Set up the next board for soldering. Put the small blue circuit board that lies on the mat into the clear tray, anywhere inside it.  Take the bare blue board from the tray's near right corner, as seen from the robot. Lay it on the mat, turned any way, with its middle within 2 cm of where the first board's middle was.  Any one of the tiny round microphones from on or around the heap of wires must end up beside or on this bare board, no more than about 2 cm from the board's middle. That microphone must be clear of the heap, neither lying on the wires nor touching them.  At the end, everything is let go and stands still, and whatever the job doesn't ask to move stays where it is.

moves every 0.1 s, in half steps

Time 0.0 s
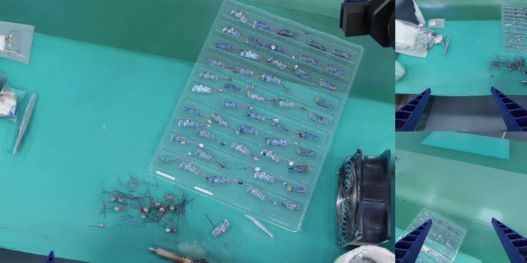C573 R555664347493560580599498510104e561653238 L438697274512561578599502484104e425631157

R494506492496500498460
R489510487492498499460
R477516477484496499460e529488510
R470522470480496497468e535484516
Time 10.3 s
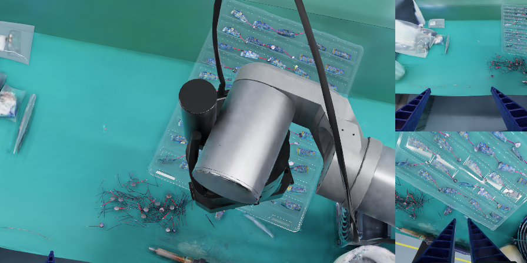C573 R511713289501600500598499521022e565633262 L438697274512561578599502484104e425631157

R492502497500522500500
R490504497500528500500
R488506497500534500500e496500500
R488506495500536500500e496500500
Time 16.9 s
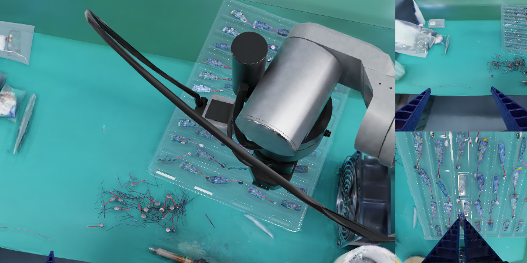C573 R526716304500600500539500592009e569623268 L438697274512561578599502484104e425631157

R502514502
R502514500
R500508500
R502506500
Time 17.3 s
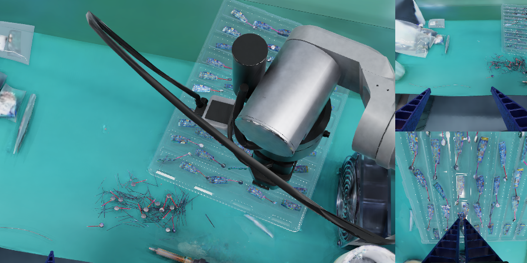C573 R526718305500600500539500592009e569624268 L438697274512561578599502484104e425631157

hold
hold
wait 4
R500498498500500500505
R500494498500500500505
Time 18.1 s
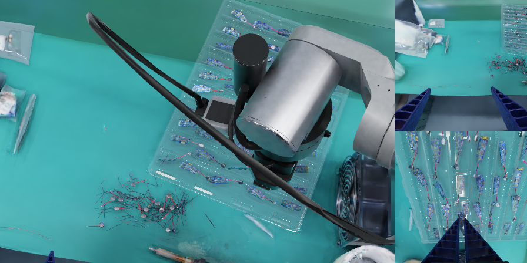C573 R526718305500600500539500592010e569624268 L438697274512561578599502484104e425631157

R500482494
R497470492500504500500
R496476496500516502500
R498486502502528502500
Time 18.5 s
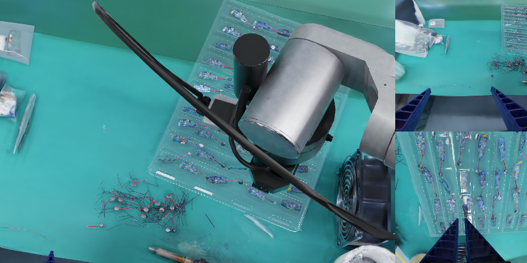C573 R526714302500600499546501589013e571623267 L438697274512561578599502484104e425631157

R500494498502534502500
R500496496502536502500
R502496496500536502500
R502498496500536502500
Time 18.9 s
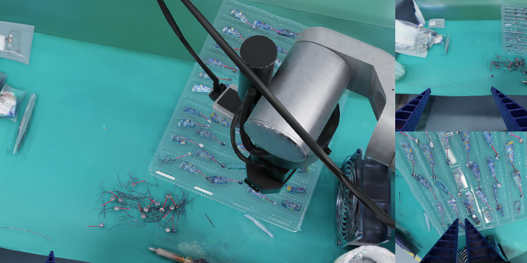C573 R526714300499600499568502574013e572624266 L438697274512561578599502484104e425631157

R500498496500536502500
R500498496502536502500
R502498498502538500500
R502498496500536500500
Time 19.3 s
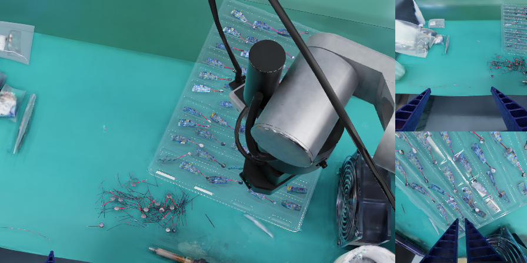C573 R526715298498600498585503552013e574626264 L438697274512561578599502484104e425631157

R500496496502536502500e509518483
R500498496502536502500e511520481
R498498494500536504500
R498498496502538502500
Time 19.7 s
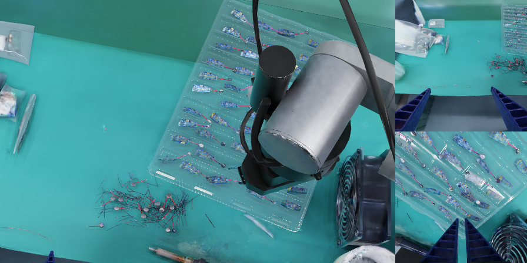C573 R526715295496600499596504527013e576629261 L438697274512561578599502484104e425631157

R502498498502538502500
R502498496500536502500
R502498498502536502500
R502498496502536502500
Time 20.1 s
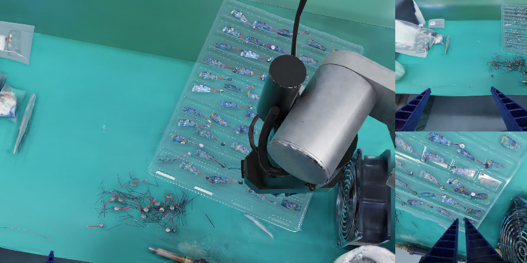C573 R526715293495600500600505501013e578631258 L438697274512561578599502484104e425631157

R502498496502538502500
R502498498502538502500
R502498496500536502500
R502498496500534500500
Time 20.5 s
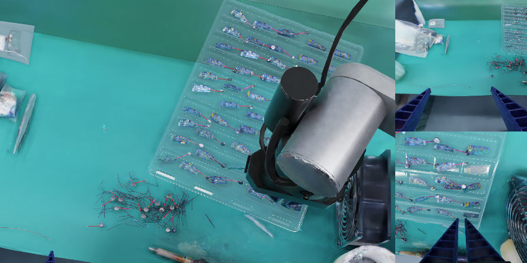C573 R526716291494600501596506474013e580634255 L438697274512561578599502484104e425631157

R502498500502528500500
R500498500502524502500e503516482
R502496504502518502500e501514484
R498496502502512502500
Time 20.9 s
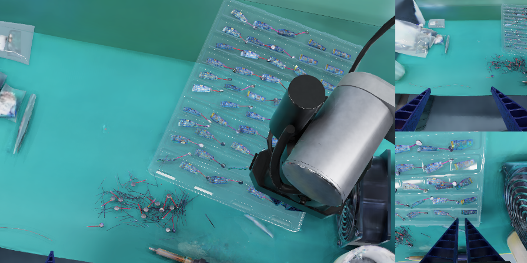C573 R526716289494600502591506459013e581636252 L438697274512561578599502484104e425631157

R498496506502506500500
R500498506
R501496510
R501496510
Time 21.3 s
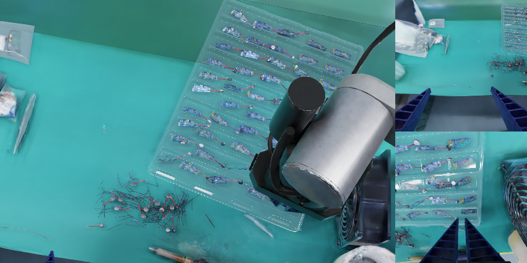C573 R526716289494600502591506458013e581636251 L438697274512561578599502484104e425631157

R501496510
R500498506
R500498504
hold
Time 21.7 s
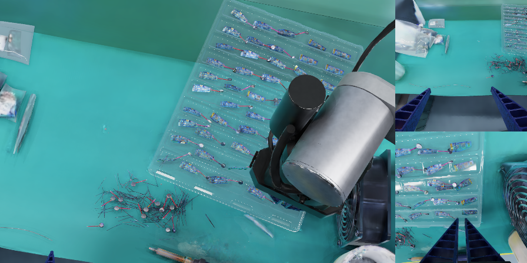C573 R526716290494600502590506458013e581636251 L438697274512561578599502484104e425631157

hold
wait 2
R500502502500500500522
R502506504500500500522
R502514502500500500512
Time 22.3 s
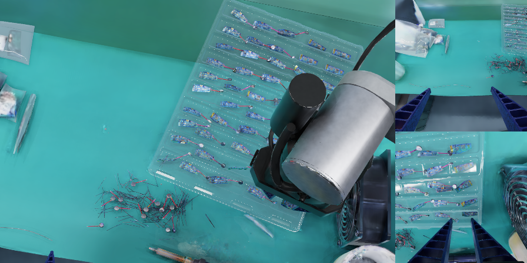C573 R527716291494600503590507458034e581636251 L438697274512561578599502484104e425631157

R500522500
R496518498
R494510498
R484502505
